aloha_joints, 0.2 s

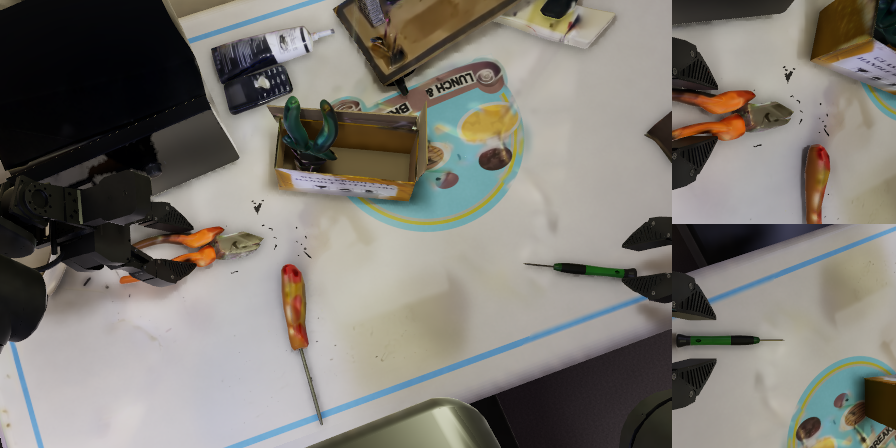R joints 63 -25 -53 -135 4 15 82, 167 -414 83, 19 37 -91, 89 -46 0, 38. L joints -39 43 -52 -95 -4 22 -75, 404 96 17, -13 -49 -87, -97 25 0, 45. Camera 144 -16 970, 22 -9 -97, -37 -93 0
[-0.672, 0.748, -0.909, -1.658, -0.068, 0.383, -1.311, 0.41, 1.094, -0.445, -0.929, -2.354, 0.078, 0.260, 1.436, 0.35]

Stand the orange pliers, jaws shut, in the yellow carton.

[-0.678, 0.756, -0.904, -1.684, -0.064, 0.406, -1.321, 0.00, 1.094, -0.445, -0.929, -2.354, 0.078, 0.260, 1.436, 0.36]
